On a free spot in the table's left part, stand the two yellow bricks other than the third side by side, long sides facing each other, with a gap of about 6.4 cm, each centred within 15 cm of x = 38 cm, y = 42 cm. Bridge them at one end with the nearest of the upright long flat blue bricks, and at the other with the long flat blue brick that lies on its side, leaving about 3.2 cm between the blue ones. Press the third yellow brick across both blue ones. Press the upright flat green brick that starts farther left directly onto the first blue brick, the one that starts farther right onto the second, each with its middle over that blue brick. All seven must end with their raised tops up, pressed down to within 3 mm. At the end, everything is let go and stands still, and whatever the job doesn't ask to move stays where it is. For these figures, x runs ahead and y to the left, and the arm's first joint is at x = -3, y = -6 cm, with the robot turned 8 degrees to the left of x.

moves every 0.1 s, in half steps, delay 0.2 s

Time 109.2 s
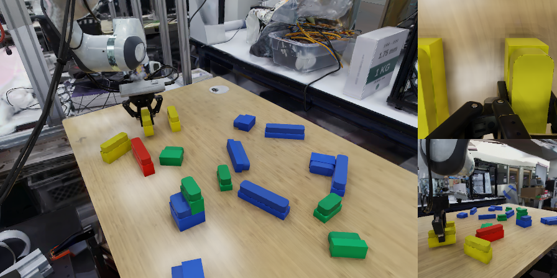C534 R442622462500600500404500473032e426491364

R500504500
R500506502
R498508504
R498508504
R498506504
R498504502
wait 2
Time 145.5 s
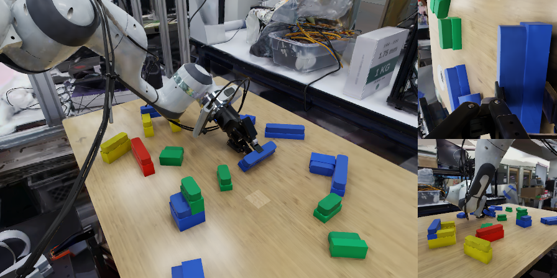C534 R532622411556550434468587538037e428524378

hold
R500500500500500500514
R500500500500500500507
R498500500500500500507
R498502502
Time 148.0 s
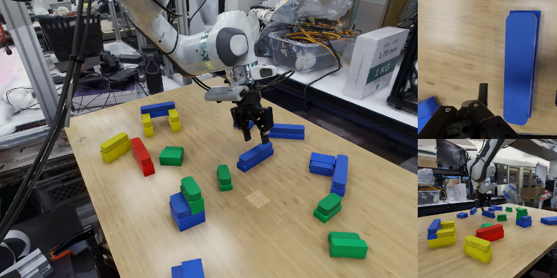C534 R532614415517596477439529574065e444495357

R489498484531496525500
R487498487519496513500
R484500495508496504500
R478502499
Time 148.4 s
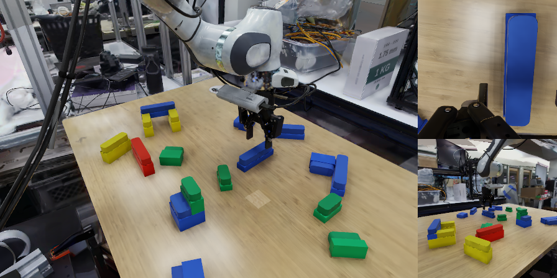C534 R533613413500600497436503577065e450492348

R480502499
R486502493
R489502488
R493500488
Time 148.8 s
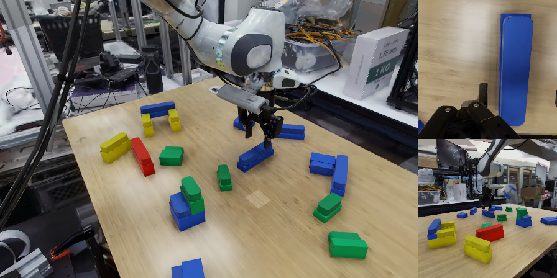C534 R532613414499600499435500576065e451491347

R498498492
R500498496
hold
hold
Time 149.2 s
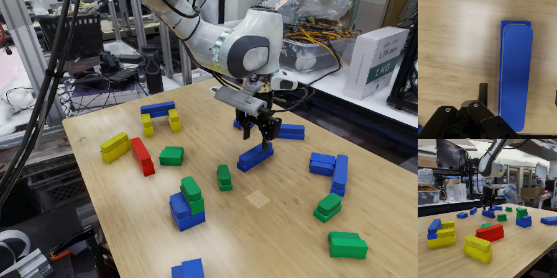C534 R530613412499600500435499576065e450490347

R502502502
R504504502
R504504502
R504504502
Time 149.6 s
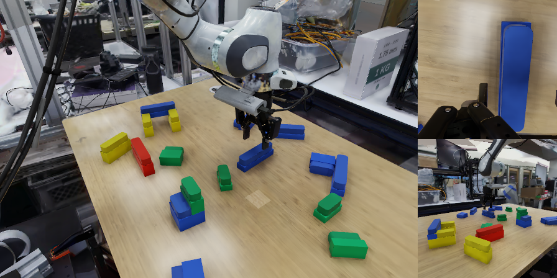C534 R530613412500600500435500576065e450489347

R502504502
R502504502
R502504502
R502504502
R502504502
R502502502
R502502502
R502502502
R504500502
R502500502
R502500502
R502500502
R504520502
R504538502
R504550502500502500500
R504542502
R504536504
R506528504
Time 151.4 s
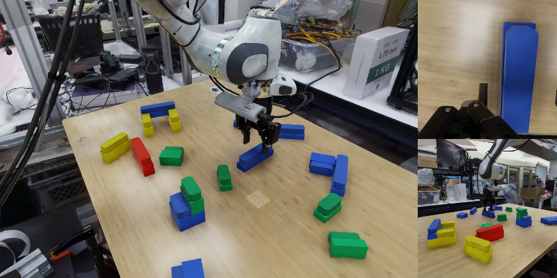C534 R531618412500600500435500576065e451491348

R506524504
R504522504
R504520504
R504520502
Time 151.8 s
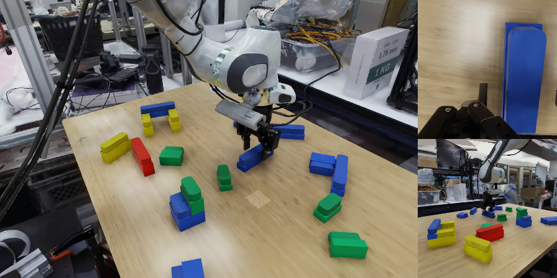C534 R531623412500600499435500576065e452494349

R502518502502504500500
R502516502
R502510502
R502506500
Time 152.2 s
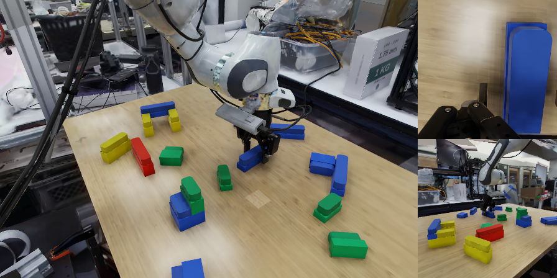C534 R531626412500600500435500576065e453496350

hold
hold
R502500502500502500460
R502500500500502500460
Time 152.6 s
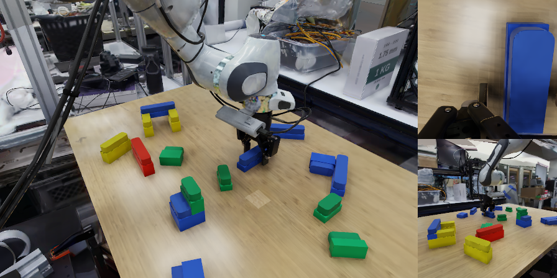C534 R531627412500600500436500577065e453497350

R502500500500502500460
R500500500500502500460
R500500500500502500460
R500500500500500500468
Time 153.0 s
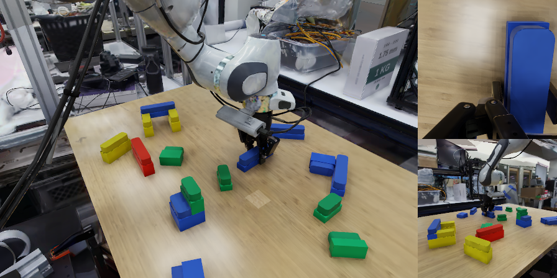C534 R532627412500600500436500577037e453497350

R498500500500500500468
R498500500500500500468
hold
hold
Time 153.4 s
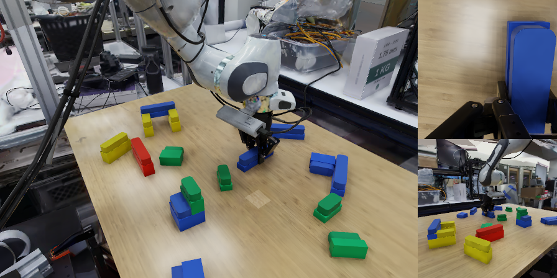C534 R532627412500600500437500577032e453497350

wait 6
R482480509498502500490
R467460520498504500490
R443450531498508500490
R428442535498510500490
R411444534496510502490
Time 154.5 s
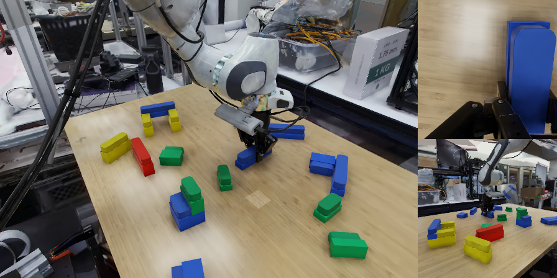C534 R530626415500600501438499578032e453496350

R403448528496510502490
R401454523494512502490
R403456519494512502490
R405460518494512502490
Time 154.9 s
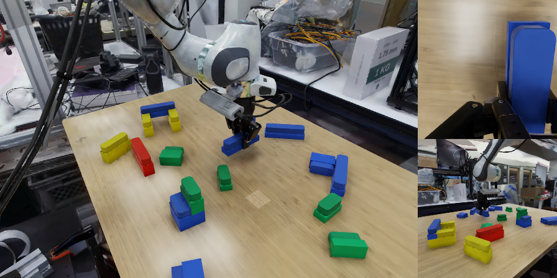C534 R520620424501600502442498582032e447492352

R407460518494512502490
R407462518494512502490
R407462518494512502490
R407464518494514502490
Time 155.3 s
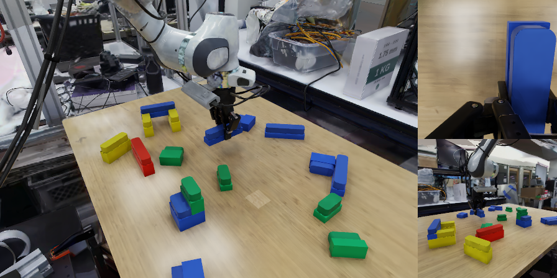C534 R507616431501600503447498585032e441488353

R409464518494514502490
R409464518494514502490
R411464518492512500490
R411464518492512500490
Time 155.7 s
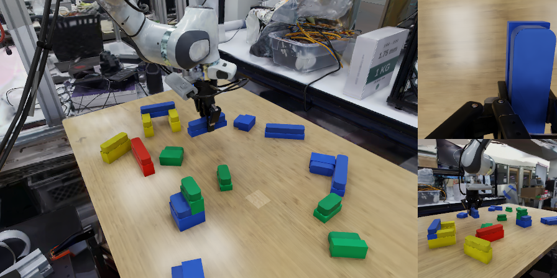C534 R495613439500600503453497588032e436486355

R411464518492512502490
R411464518494514502490
R413466518494514502490
R413468518494514500490
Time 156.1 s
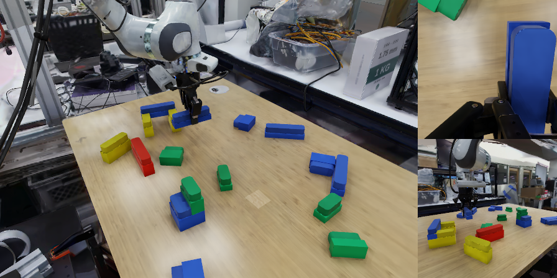C534 R482610446500600503459498591032e430484356

R413472520492512500490
R438478507492508500490
R444480507494508500490
R454482506494508502490
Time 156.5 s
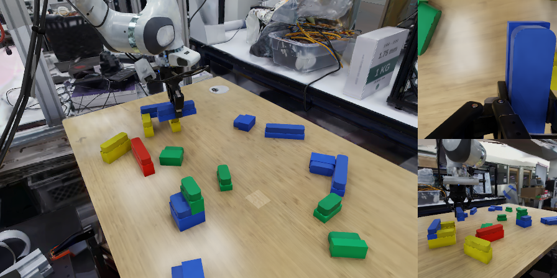C534 R470608452500600503465498594032e425483357

R456484506494508502490
R464484504494506500490
R468490503494504500490
R472496501494504500490
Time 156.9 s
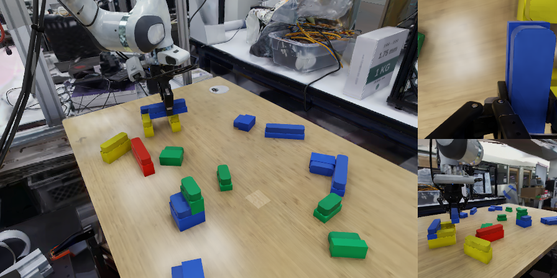C534 R463607455500600503469497595032e423483358

R478500499492504500490
R480504499492504500490
R484506501494502500490
R484508503494502500490
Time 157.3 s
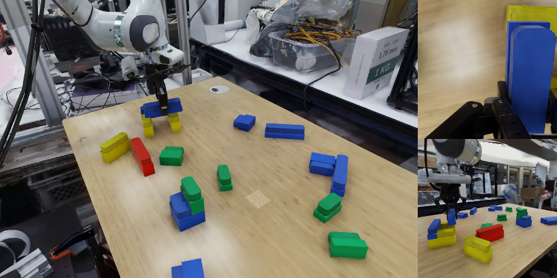C534 R459608457500600503471497596032e422483359

R484508503494502500490
R486506505
R490502502
R496500502
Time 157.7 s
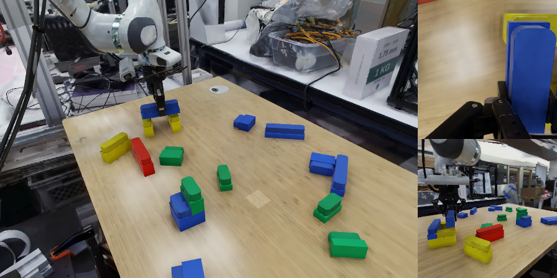C534 R457609457500600502472498596032e421484360

hold
hold
R498496498
R498496498
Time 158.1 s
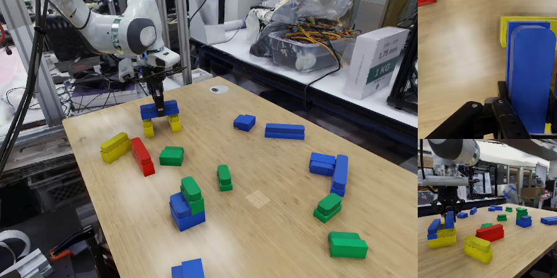C534 R456610458500600502472498596032e421484360

R498496496
R500498496
hold
hold
hold
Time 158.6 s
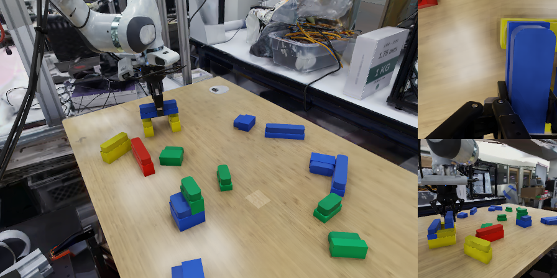C534 R455609458500600500472499596032e420484360

hold
hold
R500506500
R500510498
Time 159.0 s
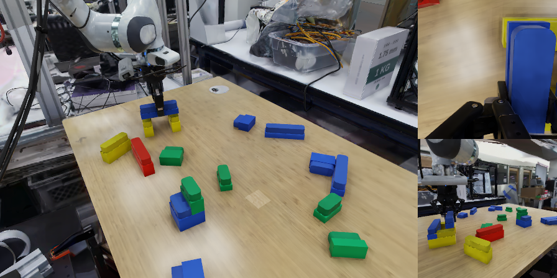C534 R456609458500600500472500596032e420485361

R500516498500502500490
R502520498
R502518500502504500490
R502512502
R502506506
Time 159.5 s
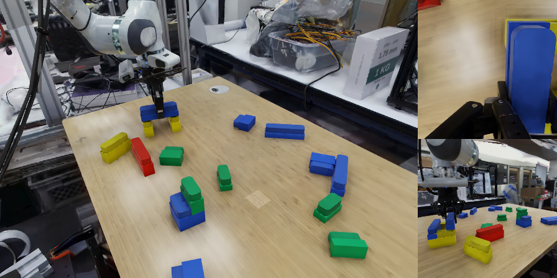C534 R456611457500600499473501596032e420485361

R500502508
R500502508
R500502508
R500502508
R500502504
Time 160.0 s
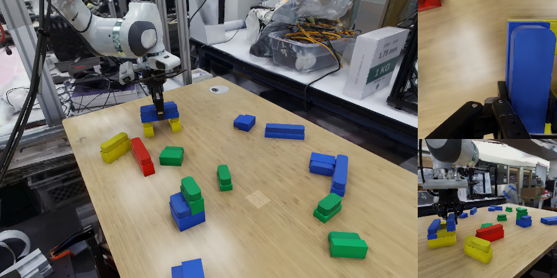C534 R456612457500600498474502597032e421486362

hold
hold
R498500498
R496500496
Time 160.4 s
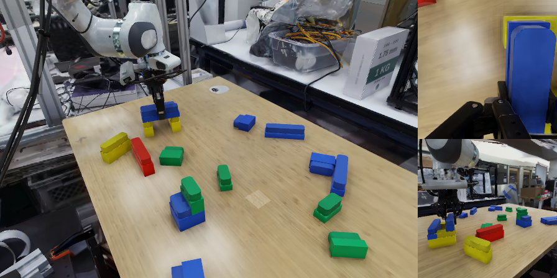C534 R456613458500600500474500597032e421486362

R496500496
R496500496
R496500496
R498498498
R498498498
R498496500
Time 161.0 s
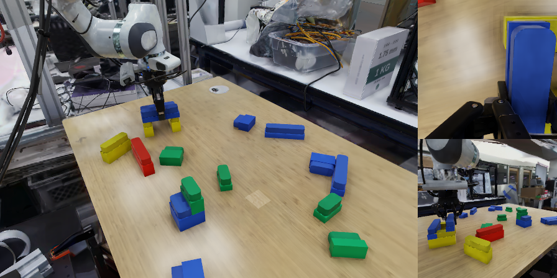C534 R456613457500600500474500597032e421486362

R498496500
R498496498
R498496498
R498496498
R498496498
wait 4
R500504502
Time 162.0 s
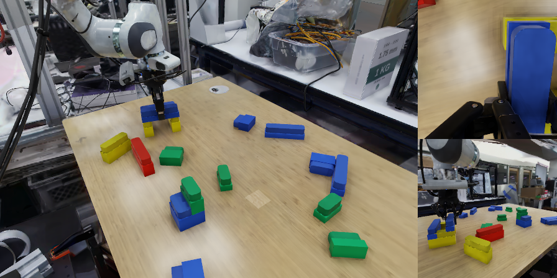C534 R456613457500600500474500597032e420486362

R500508504500498500490
R500516504
R500524504
R502532506
R502538506
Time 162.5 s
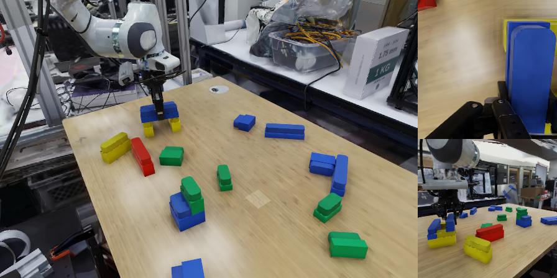C534 R455613457500600500474500597032e420486362

R504534508
R504536506
R504538504
R504540506
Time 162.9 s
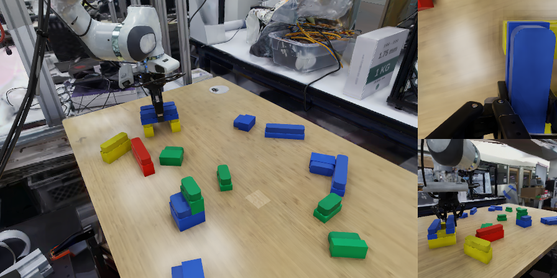C534 R455615457500600501474499597032e421486362

R504532508
R504520510
R504512510
R504510510
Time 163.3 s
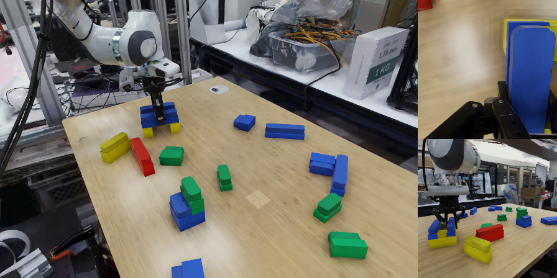C534 R455618457500600500474500597032e421487363

R504510510
R504510510
R504510510
R504510510
R504510510
R504510510
R504510510
R504508508
R504508504
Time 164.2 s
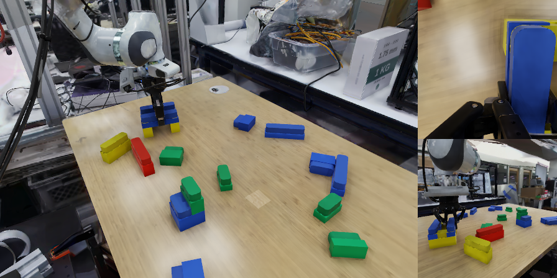C534 R455618457500600500474500597032e421488363

R502508500
R500508498
R500508496
R500508494
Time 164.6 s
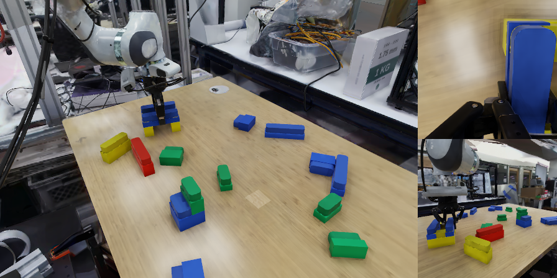C534 R456618458500600501473499596032e421488364

R500506494498500500521
R500504494498500500521
R500502494498500500521
R500496496498500500514
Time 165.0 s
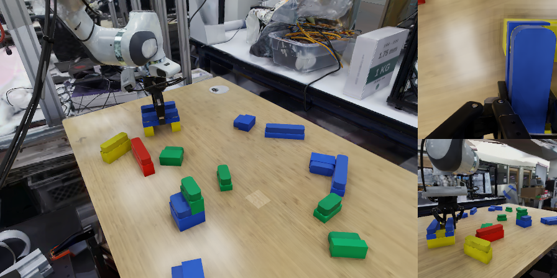C534 R456618458500600501473499596035e421489364

R498458494500496500500
R494426492500494500500
R479406477500486500507
R464394458498480500507
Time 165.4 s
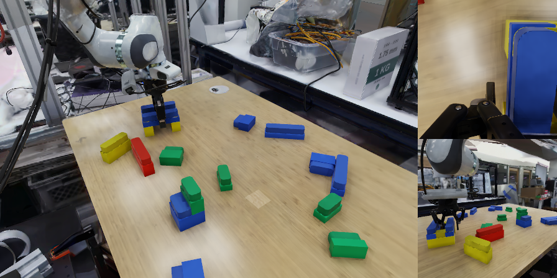C534 R456619459500600500473500596053e421489364

R449402434496472500500
R438416413494466500500
R431436399494460498500
R429450391494458496500
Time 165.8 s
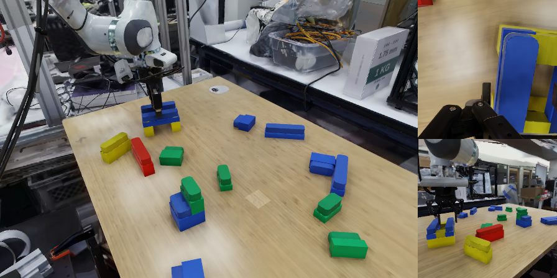C534 R452609459499600502463498593060e419484360

R429462389496456496500
R431470391498456494500
R433478393502454494500
R435482397502454494500
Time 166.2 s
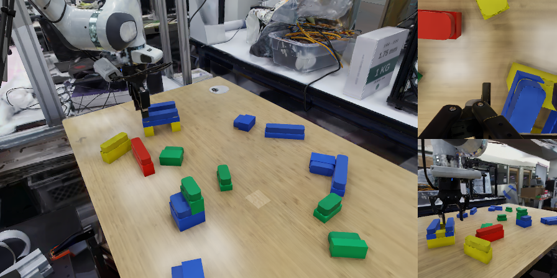C534 R441605449497600499445499584060e416476353

R456480416502468494500
R462484424502470494500
R467486431504472494500
R467490433504472494500
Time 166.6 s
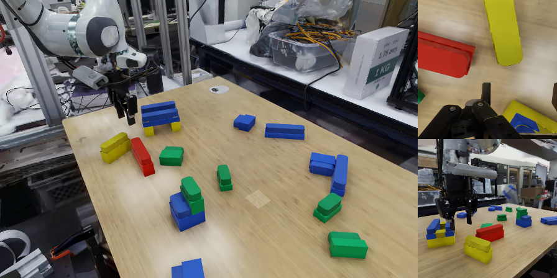C534 R431606439497600498430499571060e414471346

R475488443504480494500
R482492451504484494500
R488494457504486494500
R492496460502488492500
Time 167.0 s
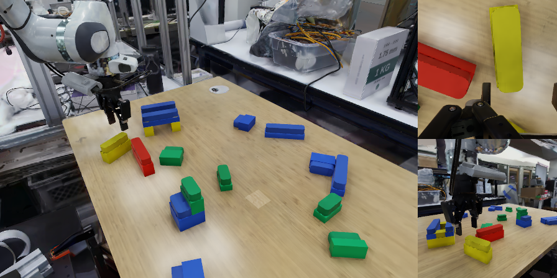C534 R426608434497600499422498563060e412469343

R492496462502490492500
R492496466502490494500
R493496468504490494500
R493496470504490494500
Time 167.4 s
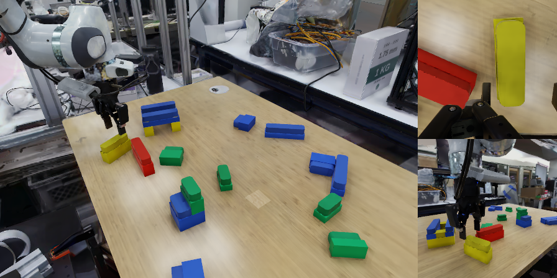C534 R425610431497600499419499559060e412469343

R493496472502492494500
R495492474502494494500
R499488478502496494500
R501488480504496494500
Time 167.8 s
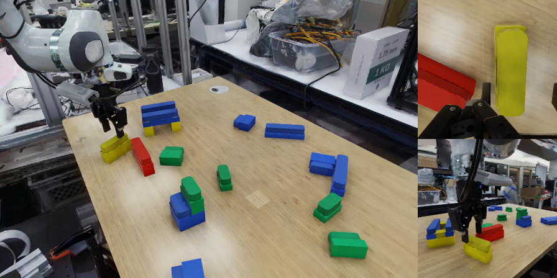C534 R423612430498600499418499557060e412469343

R501486482504496494500
R501486480502496494500
R501486480502496494500
R501484482
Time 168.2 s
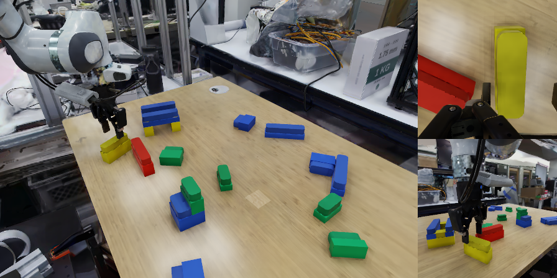C534 R423612429498600499417499556060e412469343

R499484486
R502488490
R502492494
hold
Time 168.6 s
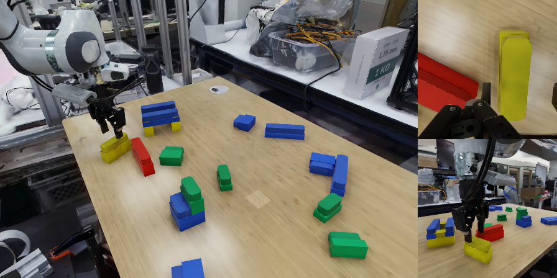C534 R423611427500600500416500554060e411468341

R502504502
R502506504
R500506504
R500506504
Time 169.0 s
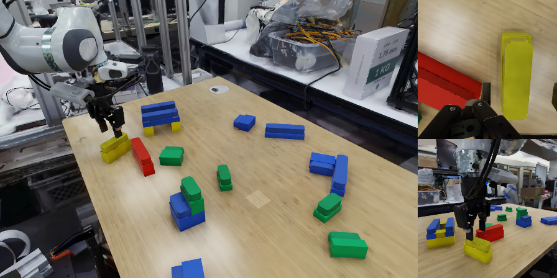C534 R423609426500600500417500555060e411467339

R500506504
R500506504
R500506504
R500504504
R500502506
R500500506
R500500506
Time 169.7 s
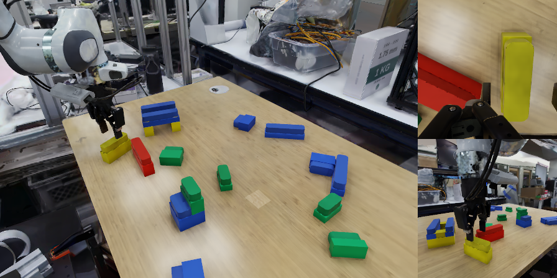C534 R423610426500600500417500555060e411467340

R500500506
hold
hold
hold
hold
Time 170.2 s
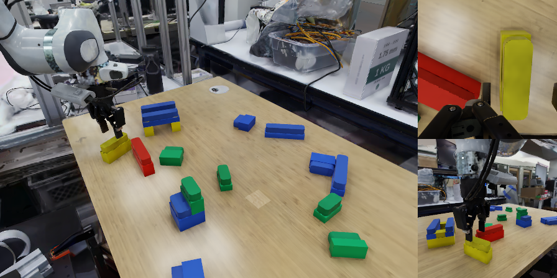C534 R423610427500600500417500555060e411467340

hold
R500518496
R500534496
R500544496
R502536498
R502534500
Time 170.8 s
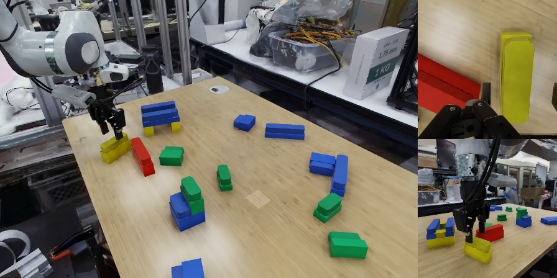C534 R423612427500600499416501555060e411468342

R504526502
R504522502
R504522502
R504520502
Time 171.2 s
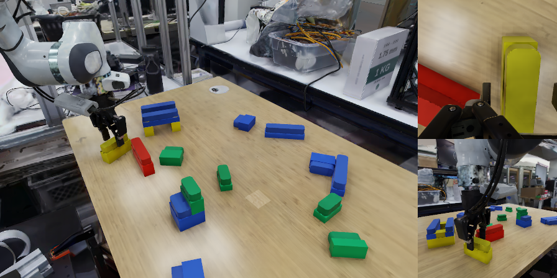C534 R423617426500600499416501555060e412470345

R502520502
R502520502
R502516502
R502510502
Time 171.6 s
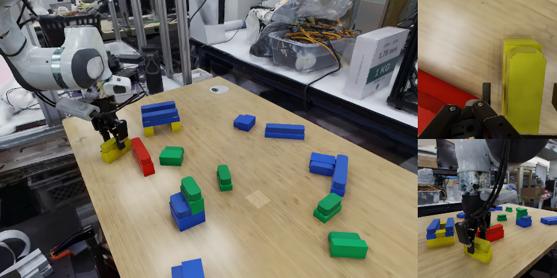C534 R423620426500600499416501555060e413471347

R504504504
R504500504
R502500504
R502500502502500500460
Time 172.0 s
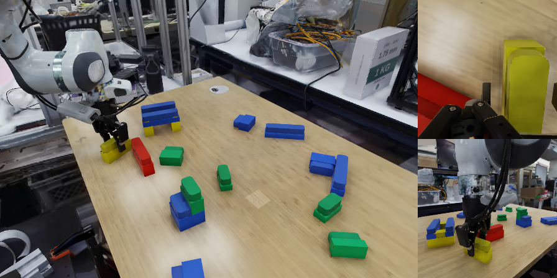C534 R423622426500600499416501555060e413472348

R500500500500500500460
R500500498500500500460
R500500498500500500460
R500500498500500500463
